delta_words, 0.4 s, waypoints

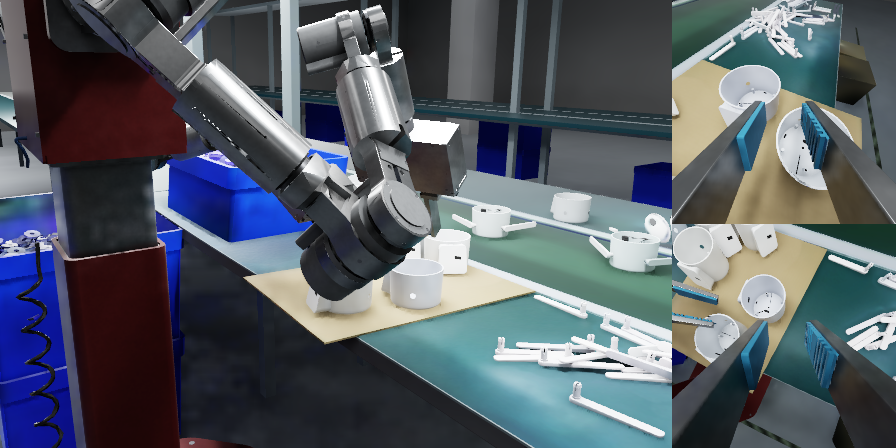R 122 225 862, 25 87 43, 84 4 -55, 32. L 44 288 972, 61 59 -53, -62 -6 -79, 31. Camera 389, 0 25 97, 100 0 0

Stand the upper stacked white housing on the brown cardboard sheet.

R right 0 close 1 L up 14 tipaway 0 open 1
